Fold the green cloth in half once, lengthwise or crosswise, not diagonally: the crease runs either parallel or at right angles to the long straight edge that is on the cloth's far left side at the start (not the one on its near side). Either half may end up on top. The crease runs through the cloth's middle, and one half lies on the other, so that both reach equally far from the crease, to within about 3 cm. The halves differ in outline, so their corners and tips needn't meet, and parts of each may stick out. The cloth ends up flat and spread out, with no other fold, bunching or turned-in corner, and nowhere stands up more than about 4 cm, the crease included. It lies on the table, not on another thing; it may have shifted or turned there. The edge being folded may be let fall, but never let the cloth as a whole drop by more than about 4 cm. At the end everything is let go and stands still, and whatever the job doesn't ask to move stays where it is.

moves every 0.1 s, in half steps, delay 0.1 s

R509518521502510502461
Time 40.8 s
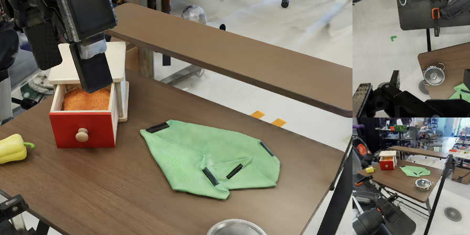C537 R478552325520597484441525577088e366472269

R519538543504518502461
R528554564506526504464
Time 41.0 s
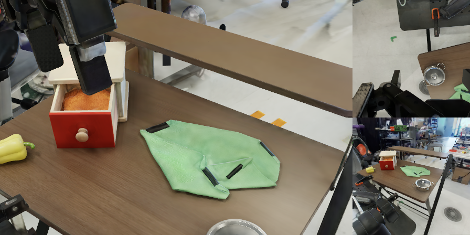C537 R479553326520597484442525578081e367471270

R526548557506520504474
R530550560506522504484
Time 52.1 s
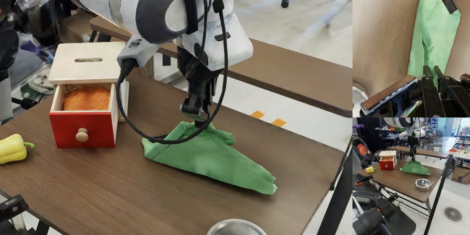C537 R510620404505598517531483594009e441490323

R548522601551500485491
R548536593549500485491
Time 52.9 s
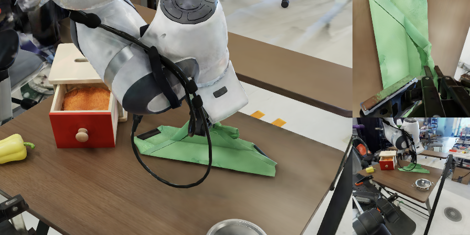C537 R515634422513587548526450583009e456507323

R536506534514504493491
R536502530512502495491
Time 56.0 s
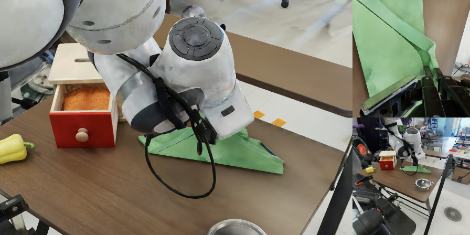C537 R520641430517582554525443578009e461519325

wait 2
R500498498500500500519
R500498498500500500519
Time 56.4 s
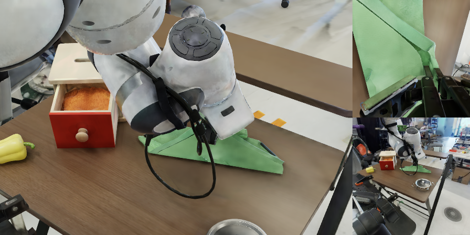C537 R520641430517582554525443578009e461519325

R500498498500500500519
R500498498500500500510
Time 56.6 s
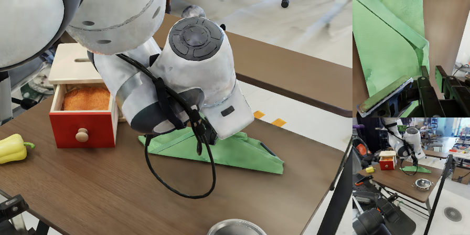C537 R520641430517582554525443578022e461519325

hold
hold
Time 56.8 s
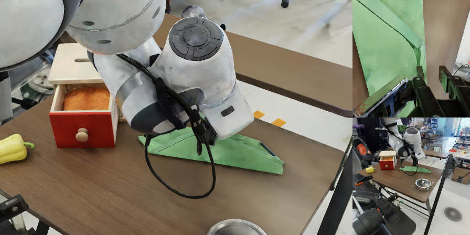C537 R520641429516582554526443578028e461519325

hold
hold
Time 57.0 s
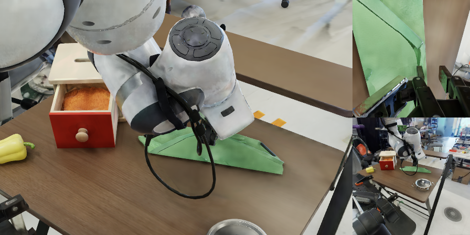C537 R520641429516582555526443578028e461519325

hold
hold
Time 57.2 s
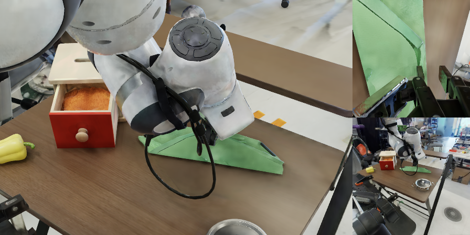C537 R520641429516582555526443578028e461519324

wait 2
R498480492
R495460484
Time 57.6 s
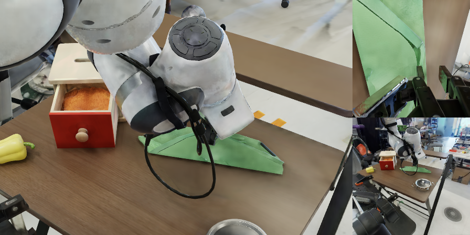C537 R520641429517582555525443578028e461519324

R490426469498500500512
R485402453498500500511
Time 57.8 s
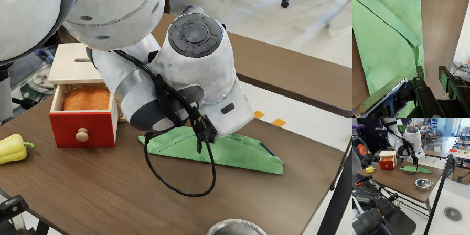C537 R520638429517582555525443578029e461517323

R478380437498500500540
R469370426496500502540
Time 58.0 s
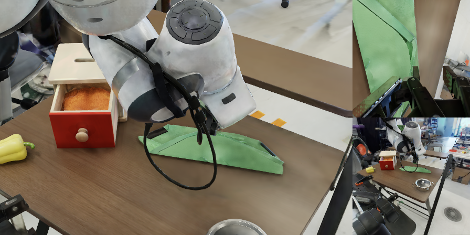C537 R520631426518581555525442577039e459511320

R465372422496500504540
R463378420494500504539
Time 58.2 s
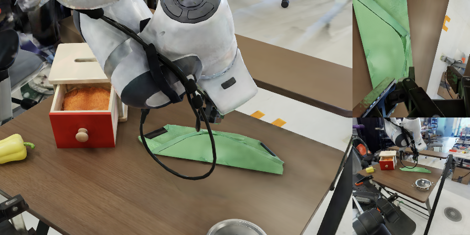C537 R519621422519581556525441577054e457503315

R468418440494498504529
R476456461494498504520
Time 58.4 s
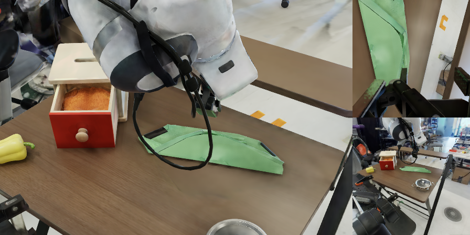C537 R518612417519580556525441576072e453496310

R483486481494498504511
R490500495496498506500
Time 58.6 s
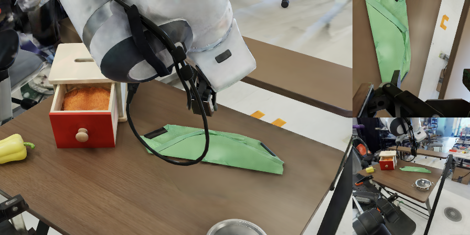C537 R516608414519581555525442577087e451491307

R496500502498498506500
R500498504
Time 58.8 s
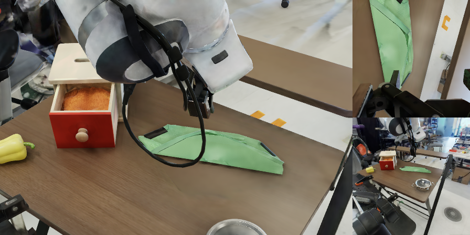C537 R515609413518582555525442578088e450491307

R504494506
R506494506
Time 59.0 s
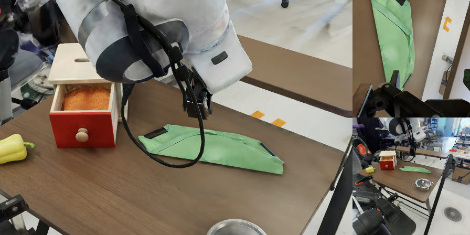C537 R514609413517582554525443578088e450491307

R506494508
R504496506
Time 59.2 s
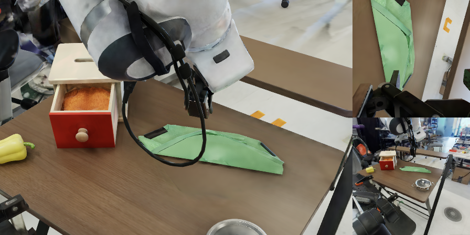C537 R515608413517582554526443578088e450491306

R502498504
hold
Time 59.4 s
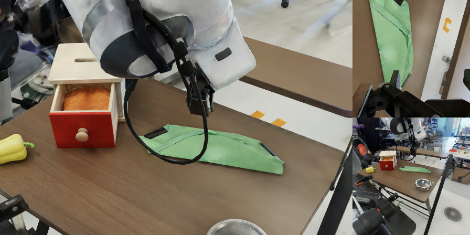C537 R515608414516582554526443578088e450491306

hold
hold
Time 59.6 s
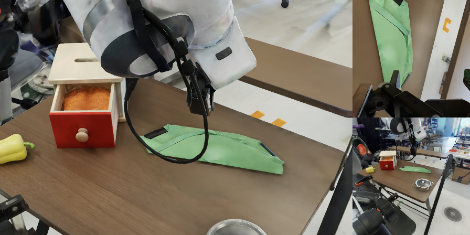C537 R515608414516582555526443578088e450491306

hold
hold
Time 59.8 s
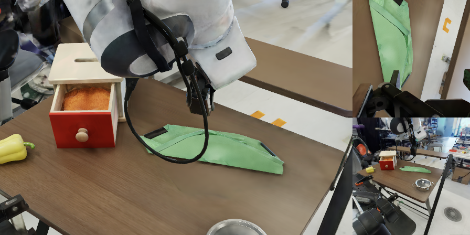C537 R515608414516582555526443578088e450491306

hold
hold
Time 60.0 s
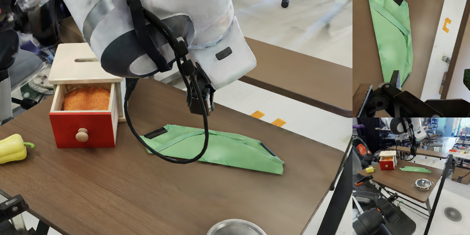C537 R515608414516582555526443578088e450491306

hold
hold
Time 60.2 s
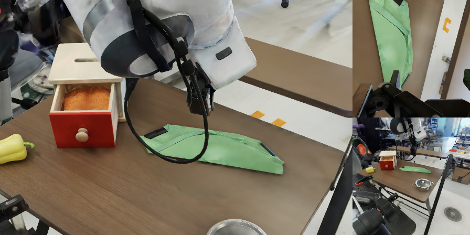C537 R515608414516582555526443578088e450491306

hold
hold
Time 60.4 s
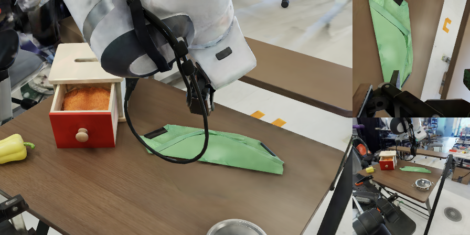C537 R515608414516582555526443578088e450491306

hold
hold
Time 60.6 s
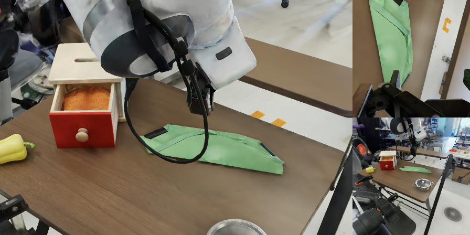C537 R515608414516582555526443578088e450491306

done
